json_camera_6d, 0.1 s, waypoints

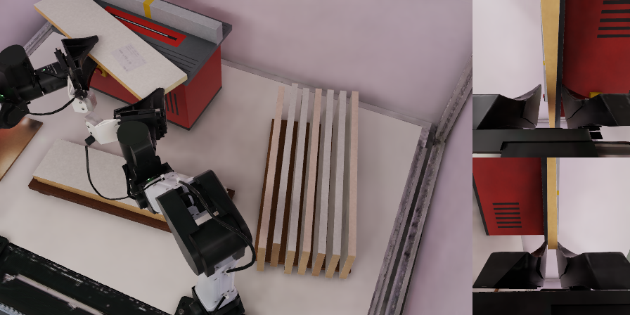R -170 -127 1114, -13 -80 58, 0 -58 -81, 15. L -320 -243 1195, 87 -40 28, 1 58 82, 40. Camera 1073, 0 -58 -82
{"right": {"position": [-0.170, -0.127, 1.114], "rotation": [-0.992, 0.106, -0.073, -0.003, -0.584, -0.812], "gripper": 0.015}, "left": {"position": [-0.320, -0.243, 1.195], "rotation": [0.489, 0.710, -0.508, 0.007, 0.579, 0.816], "gripper": 0.040}}

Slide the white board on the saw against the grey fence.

{"right": {"position": [-0.166, -0.128, 1.113], "rotation": [-0.993, 0.099, -0.064, -0.005, -0.580, -0.814], "gripper": 0.000}, "left": {"position": [-0.320, -0.244, 1.194], "rotation": [0.491, 0.710, -0.505, 0.000, 0.579, 0.815], "gripper": 0.040}}
